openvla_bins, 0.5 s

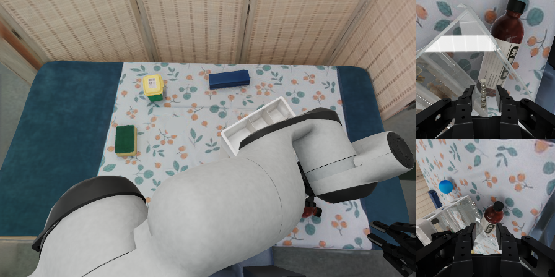R 433 242 623, -49 -24 84, 0 96 28, 30. L 244 142 712, -28 38 88, -7 91 -41, 31. Camera 845, -1 -40 -91

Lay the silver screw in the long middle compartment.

128 128 128 128 128 128 90 121 132 138 128 128 128 93
